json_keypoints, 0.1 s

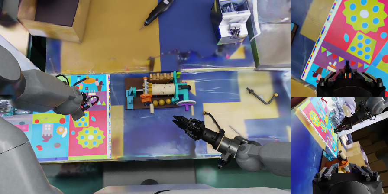R 310 -101 147, 51 83 -22, 41 -1 91, 29. L 408 295 68, 19 4 -98, -50 87 -6, 16. Camera 136 23 1135, 26 -1 -96, -3 -100 0
{"right": {"points": [248.6, -200.7, 173.8, 300.2, -101.1, 124.5, 320.3, -101.5, 169.5]}, "left": {"points": [385.4, 290.4, 185.5, 399.2, 310.8, 66.7, 417.0, 279.7, 68.8]}}

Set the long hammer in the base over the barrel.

{"right": {"points": [249.5, -181.9, 174.9, 299.0, -80.9, 126.3, 319.4, -81.3, 171.9]}, "left": {"points": [384.6, 292.0, 219.1, 402.6, 305.9, 100.8, 412.6, 288.6, 102.0]}}
